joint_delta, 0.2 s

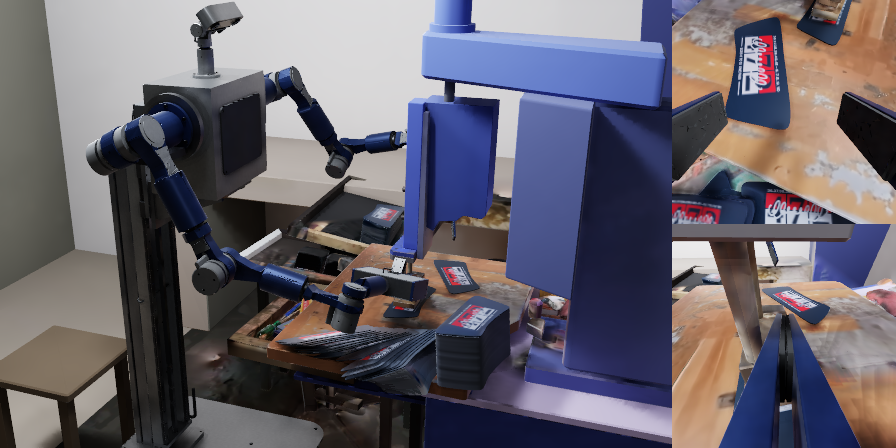R joints -62 90 85 -49 78 73 -99, 531 -2 79, 16 94 -29, 99 -17 0, 0. L joints -111 -62 104 -91 -69 79 56, 517 321 75, 25 -67 -70, -94 -35 -1, 86. Camera 949 -1676 846, -32 88 -34, 94 34 0

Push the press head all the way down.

R502498492498487495512500 L503498502500502499501501
